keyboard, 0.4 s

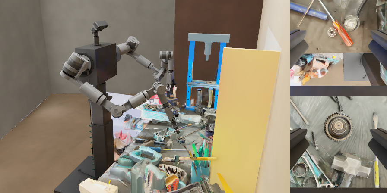R 220 811 1560, 41 91 3, 4 1 -100, 73. L 211 734 2047, 0 100 1, -37 1 -93, 73. Camera 925, 0 34 94, 100 0 0

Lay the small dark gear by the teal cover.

R> r2 w1 l1
